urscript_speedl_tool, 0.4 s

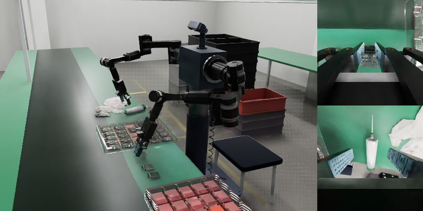R -249 754 2124, 26 94 22, -64 0 77, 78. L -119 816 1459, -40 91 -13, -33 -1 94, 25. Camera 859, 0 34 94, 100 0 0

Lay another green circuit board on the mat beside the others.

speedl(in_tool([0.000, 0.000, 0.000, 0.00, 0.00, 0.00]), a=5) # right
rq_move(13) # right
speedl(in_tool([-0.017, -0.064, 0.003, 0.00, 0.00, 0.00]), a=5) # left
rq_move(209) # left
